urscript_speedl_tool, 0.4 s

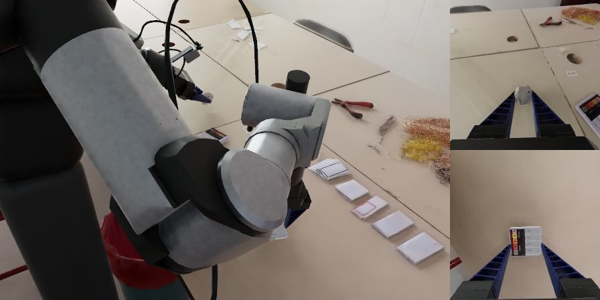R 86 589 540, -5 98 20, 98 1 18, 67. L -53 586 1043, 77 57 28, 34 -1 -94, 34. Camera 623, 0 60 80, 100 0 0

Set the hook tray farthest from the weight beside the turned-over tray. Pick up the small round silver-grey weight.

speedl(in_tool([0.146, 0.033, 0.040, -0.26, 0.01, 1.19]), a=5) # right
rq_move(128) # right
speedl(in_tool([-0.004, -0.001, -0.001, 0.00, -0.01, -0.01]), a=5) # left
rq_move(205) # left
